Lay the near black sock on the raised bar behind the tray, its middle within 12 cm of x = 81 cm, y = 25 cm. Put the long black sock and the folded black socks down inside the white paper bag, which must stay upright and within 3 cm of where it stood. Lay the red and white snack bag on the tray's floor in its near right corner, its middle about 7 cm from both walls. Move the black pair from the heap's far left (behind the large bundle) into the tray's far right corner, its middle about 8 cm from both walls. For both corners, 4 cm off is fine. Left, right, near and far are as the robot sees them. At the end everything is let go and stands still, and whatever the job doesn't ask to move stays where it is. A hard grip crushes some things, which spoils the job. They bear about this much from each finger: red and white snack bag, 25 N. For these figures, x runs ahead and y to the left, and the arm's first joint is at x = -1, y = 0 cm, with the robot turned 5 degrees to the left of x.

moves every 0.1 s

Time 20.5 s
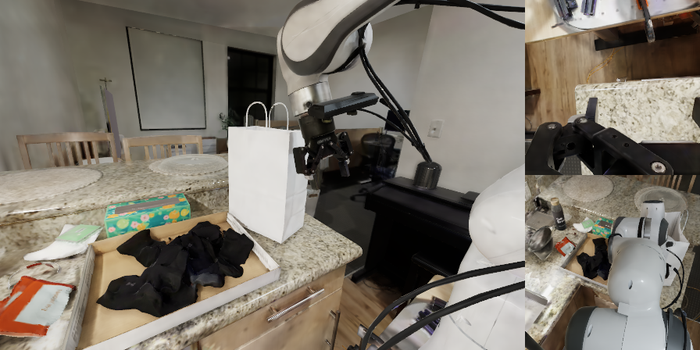C518 R543544368533594486413524456088e597449289

R487503493501494505500
R474507485502488509500
R476506485501489509500
R473507480502487511500
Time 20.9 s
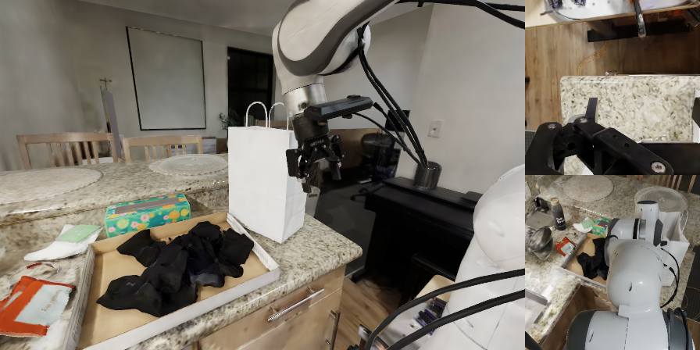C518 R537545365529595490416520449088e599449288

R470507478503485514500
R477506482502488512500
R475506480503486512500
R471507479503484514500
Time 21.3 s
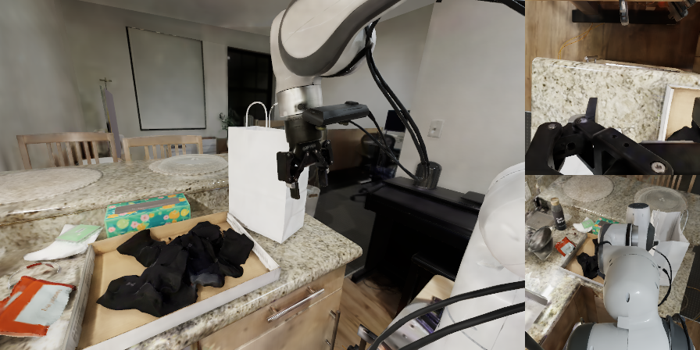C518 R528547360519598495422512439088e603450286

R477506483502487512500
R474507481502486512500
R470508481503484514500
R464511483504481512471
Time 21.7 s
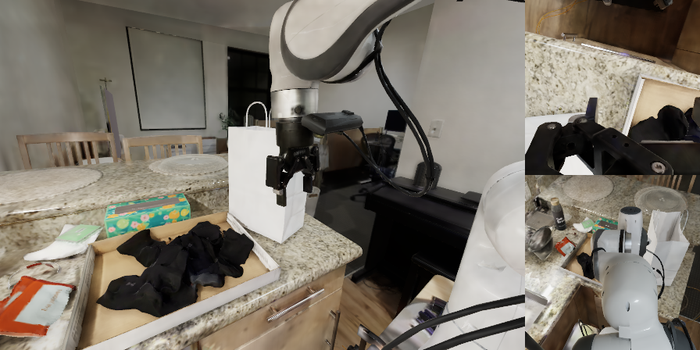C518 R519550355508600499431505428087e606451286

R462513486505479509471
R462515492507477504473
R460517498508476501484
R459519504508476498494
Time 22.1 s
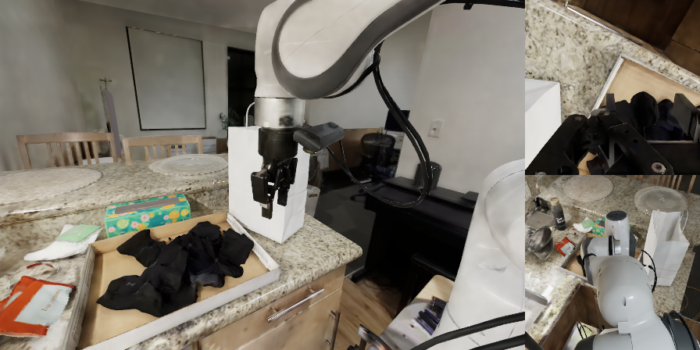C518 R508554352502600508448508415059e604450288

R459520509509476496500
R459517511509477495500
R462515510508479495500
R466512509506482496500
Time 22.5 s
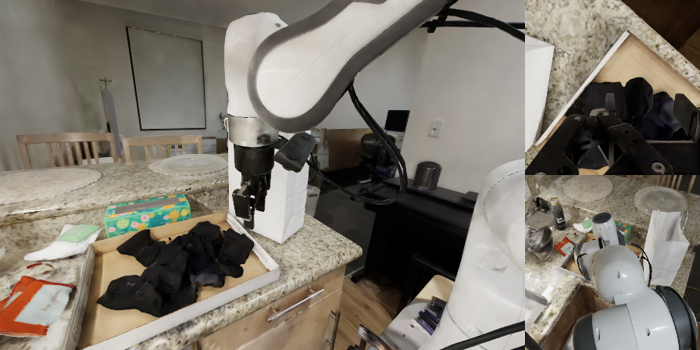C518 R497559353504598517467518407059e595448294

R476507508504487497500
R480505509504489498500
R482503509504491498500
R484503508504491498500
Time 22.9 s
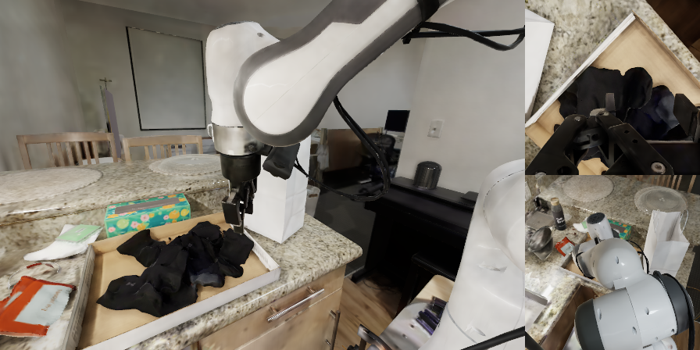C518 R492562354504598521477521405059e590447298

R485503508504492499500
R486503508503492499500
R487502509503493499500
R487502509503493499500
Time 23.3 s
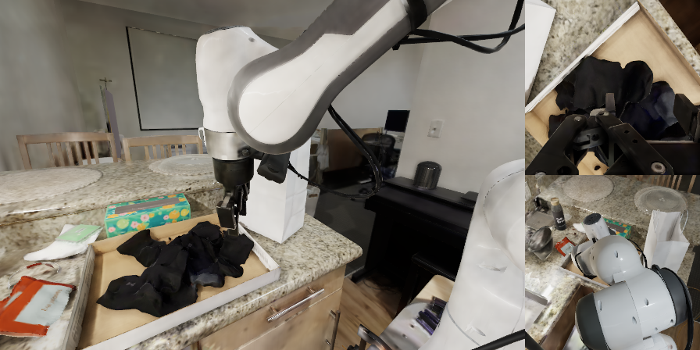C518 R489563354504597523483524404059e587446300

R488502509503494499500
R491501508503495499500
R493500508502496499500
R495498508502497500500
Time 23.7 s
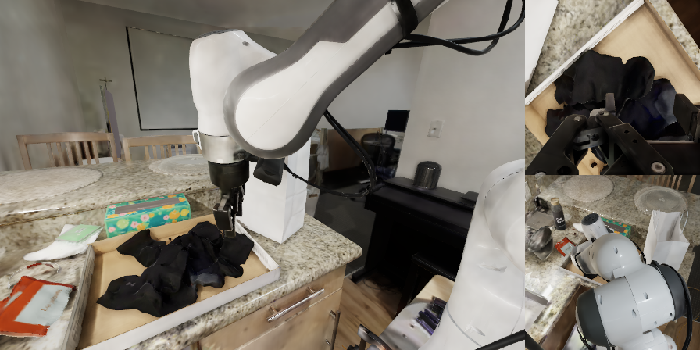C518 R487564355504597525486525404059e585446301

R496498508
R497497507
R497498507
R498498506
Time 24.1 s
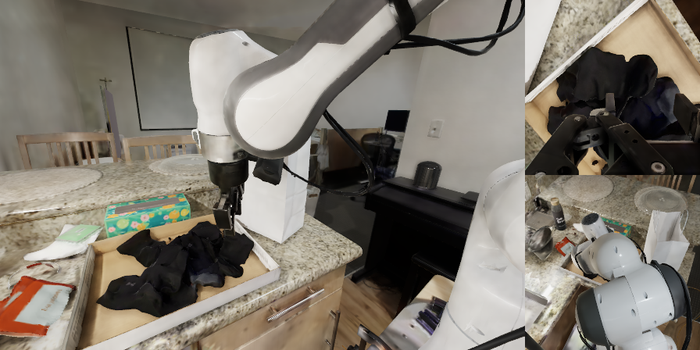C518 R487563356503597526487526404059e585446301

R498499504
R499500502
hold
hold
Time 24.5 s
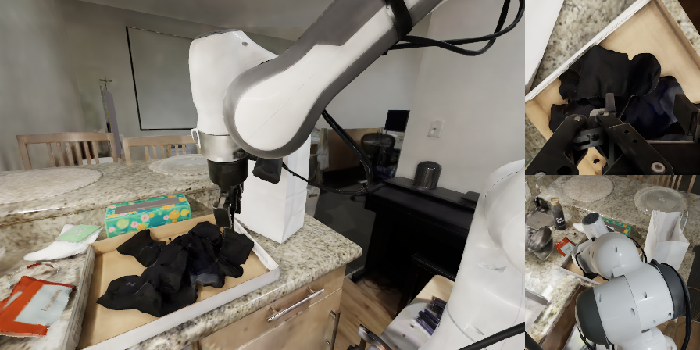C518 R486563357503596526488526404059e584446302

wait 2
R501514501
R502529502500501500500
R503540502
R504549502499503500500
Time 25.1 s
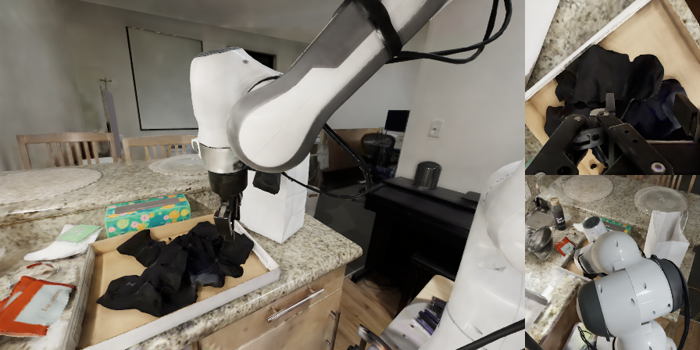C518 R486570358503596527490527404059e580447305

R505552501499504500500
R504546500499504500500
R503545499499504500500
R503544498500504501500
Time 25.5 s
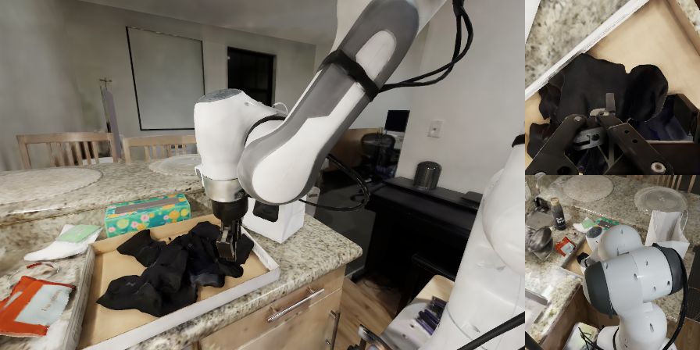C518 R487584359504596526489526404059e572448313

R502544498500504501500
R503544497500504501500
R502535496499503501500
R501525497499503501500
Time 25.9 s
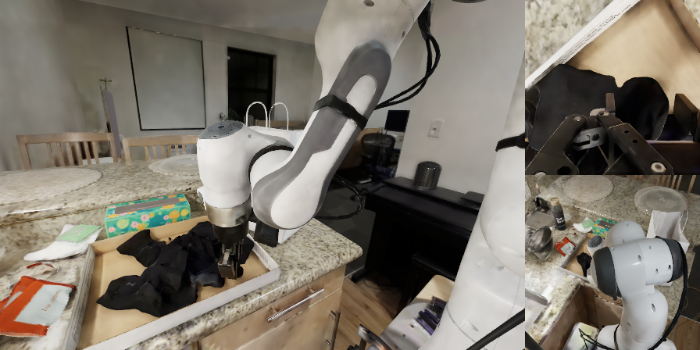C518 R487595358503596526489526404059e566450321

R500514499500503501500
R501507500500504501500
R501505500500504501460
R501505500499503500460
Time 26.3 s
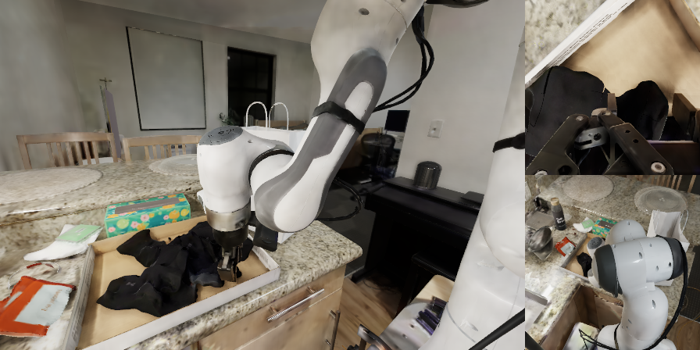C518 R487596358503596526489527404051e565451322

R502505500499503500460
R503506499499503500460
R504506499499503500464
R504505500500502500474
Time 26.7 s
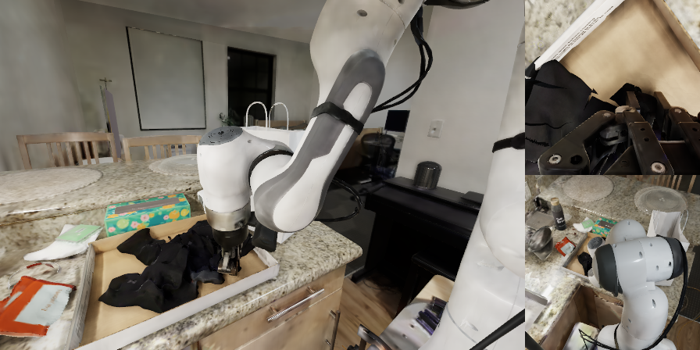C518 R487597359503596526487526404019e564451323

R503504499500502500480
R502504498500501499483
R502503498500501499483
R502503498499500499483
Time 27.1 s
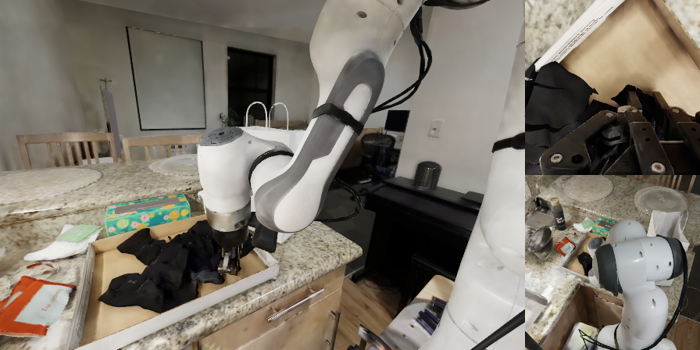C518 R487597359503596526486526405017e564451323

R502503498
R502503498
R502503498
R502503498
R502493498
R502483498
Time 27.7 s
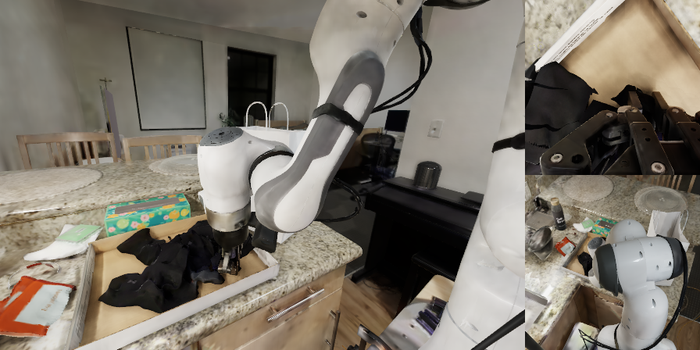C518 R487597359503596526486526405017e564451323

R502468497498501500490
R501454497497502500490
R502438498496503500486
R502426497494504500490
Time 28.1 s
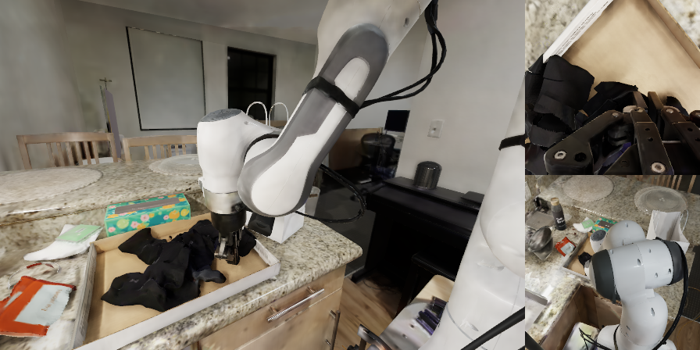C518 R485588359503598520480520404009e569449317

R502420495493504501492
R501418492491503502492
R501419490490503502492
R501421489489503502492
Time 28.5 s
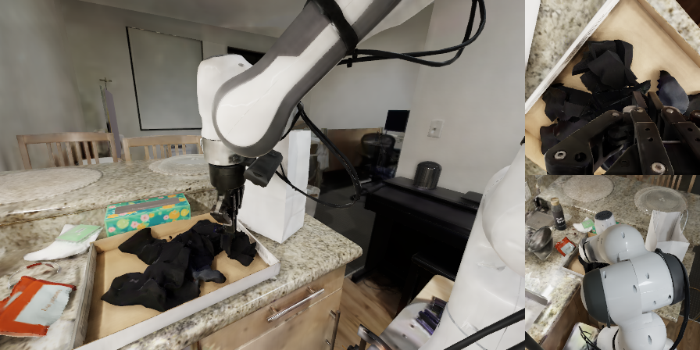C518 R484567360503599512473512405009e578447308

R499422488489503503492
R498423486488503503492
R498444485491501503492
R499464485493499502492
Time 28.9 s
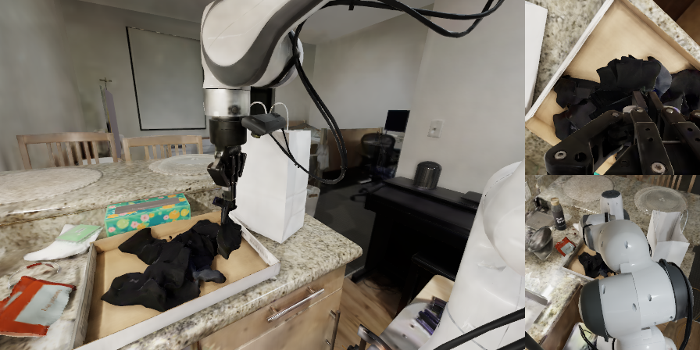C518 R484549361501600504466504406009e584446304

R500482484495497501492
R501490483496496501492
R500491484496496501492
R500491484496496501492
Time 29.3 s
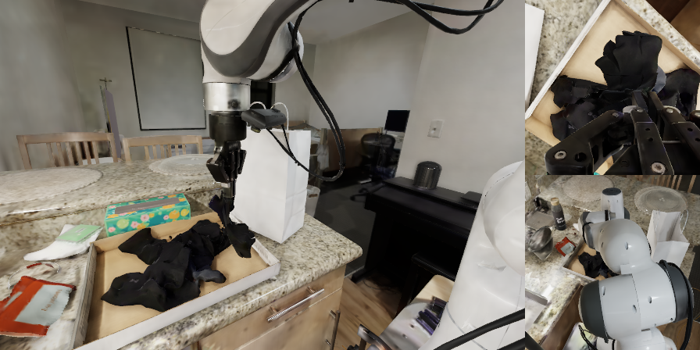C518 R484548360501600502467502406009e585446303

R501490488498497501492
R501491493
R502494496
R502498499
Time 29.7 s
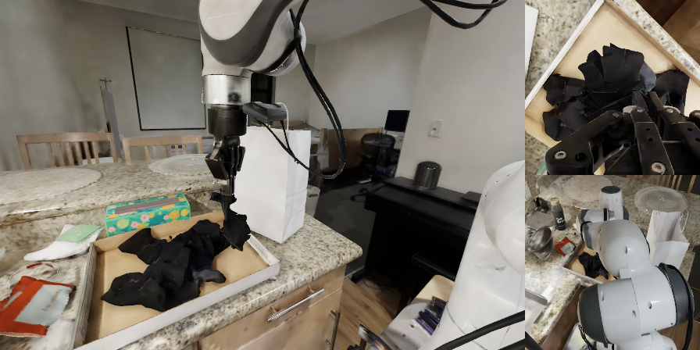C518 R484545357500600500469501405009e586446302

R501501500
R501503501
R501503500
R501503500
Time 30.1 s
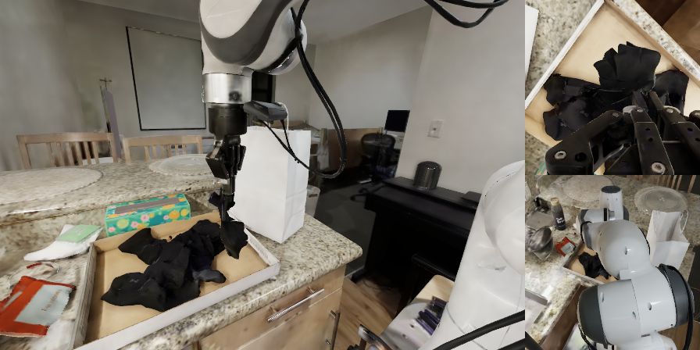C518 R484545357500600500469500405009e586446302

R500503500
R500502501
hold
hold
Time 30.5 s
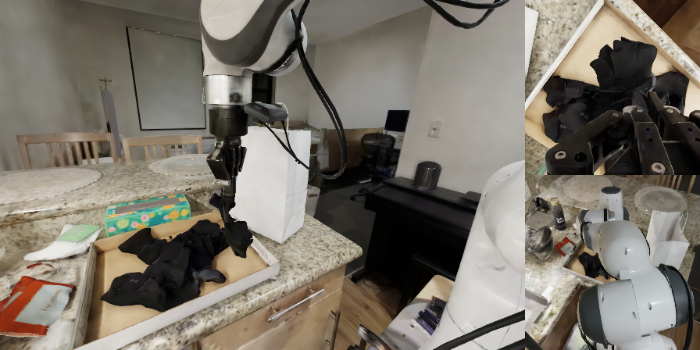C518 R484545357501600500469500405009e586446302

hold
hold
hold
hold
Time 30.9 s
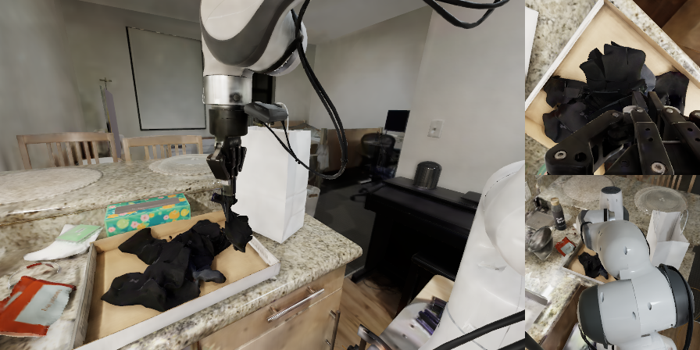C518 R484545357501600500469500405009e586446302

hold
hold
hold
hold
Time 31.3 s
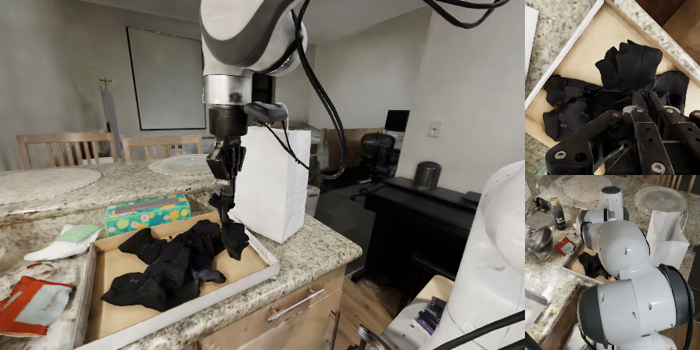C518 R484545357500600501469501405009e586446302

hold
hold
hold
hold
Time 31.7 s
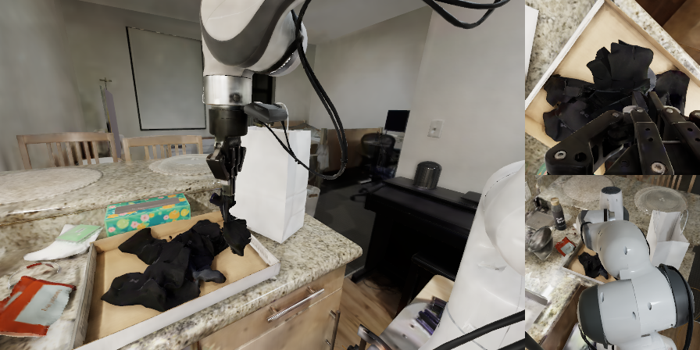C518 R484545357500600501469501405009e586446302

hold
hold
hold
hold
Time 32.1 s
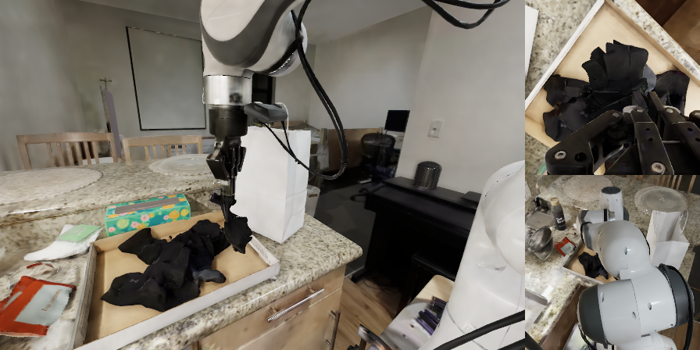C518 R484545357500600501469501405009e586446302

hold
hold
hold
hold
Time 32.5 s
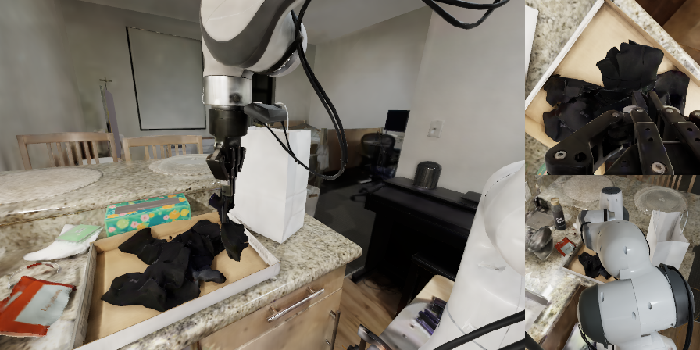C518 R484545357500600500469500405009e586446302

hold
hold
hold
hold
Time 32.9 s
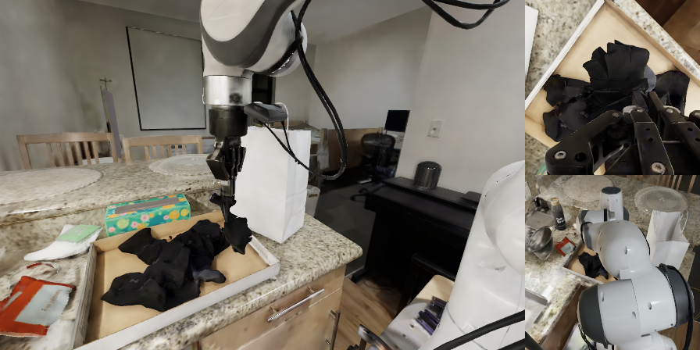C518 R484545357500600500469501405009e586446302

hold
hold
hold
hold
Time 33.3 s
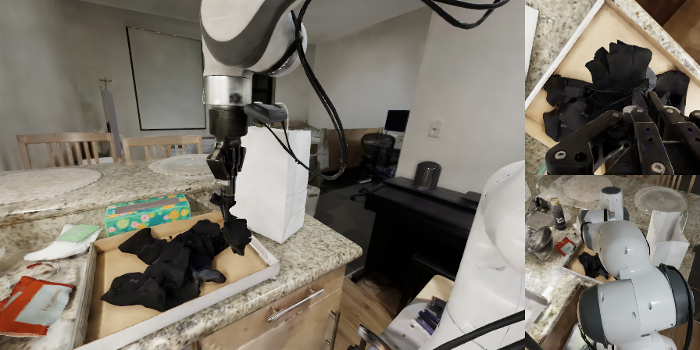C518 R484545357500600500469501405009e586446302

hold
hold
hold
hold
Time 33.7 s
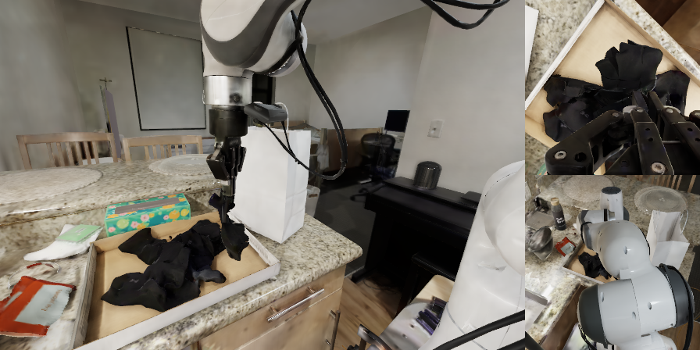C518 R484545357500600500469501405009e586446302

hold
hold
hold
hold
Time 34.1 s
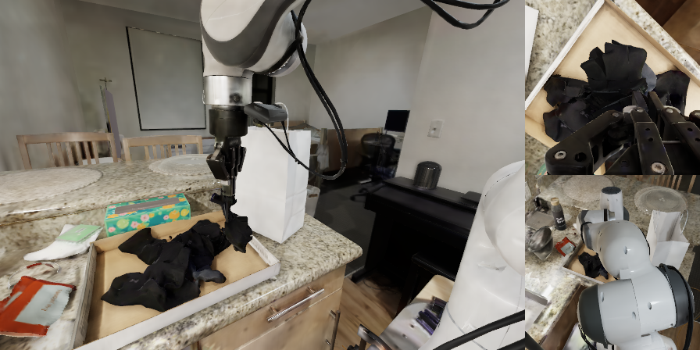C518 R484545357500600500469501405009e586446302

hold
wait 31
R490484514
R481468528
R473456541
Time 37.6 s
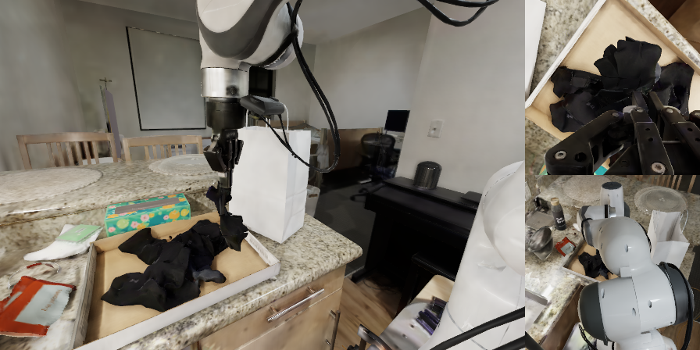C518 R481540362499600503468502405009e584446304

R470452547
R470462547499500500492
R471473545500500500492
R473481541502501501492
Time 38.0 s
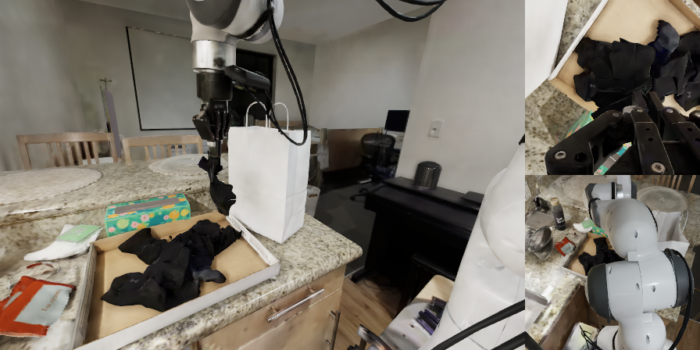C518 R473529374497600505466503406009e578447311

R474488540503501502492
R475491539505503502492
R474493541506504503492
R479496530505503503492
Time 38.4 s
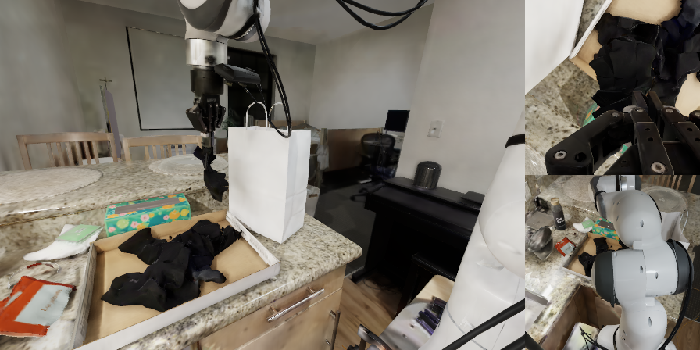C518 R466525388495599511463508407009e572448318

R478497531505503504492
R476497534506503504492
R474495539508503505492
R479497531506503504492
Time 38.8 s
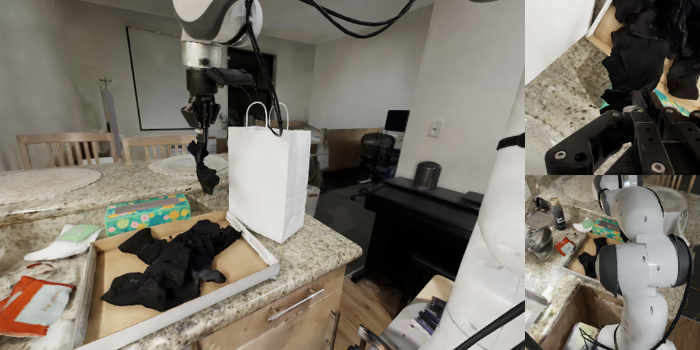C518 R460523398492598518460513409009e568450323

R478498532506503504492
R477497535506503504492
R474496540507503505492
R478497531506503504492
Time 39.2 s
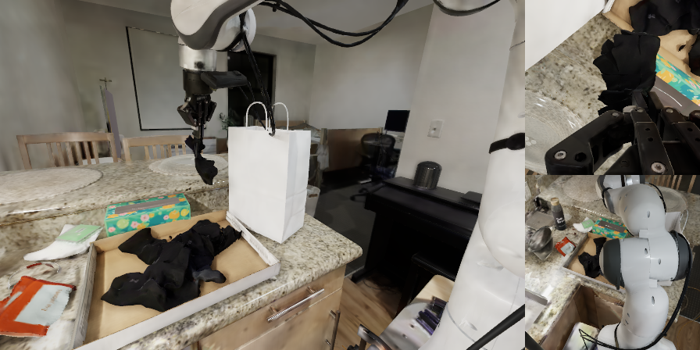C518 R454522409489596525456518412009e564452328

R477499533506503504492
R476500535507503504492
R473500539508503505492
R478501530506502504492
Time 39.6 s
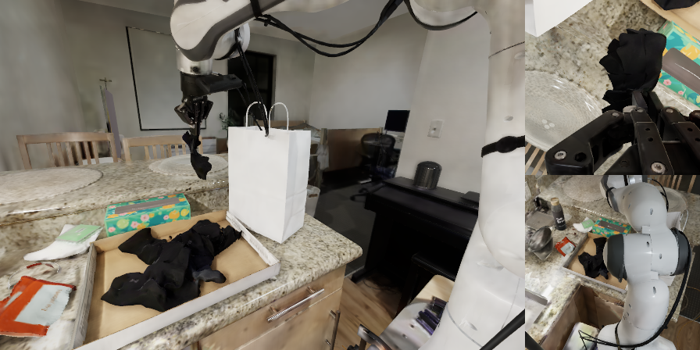C518 R448521419486593533452522415009e560455333

R476503531505502504492
R474503533506502504492
R471504538507502504492
R476504529505502503492
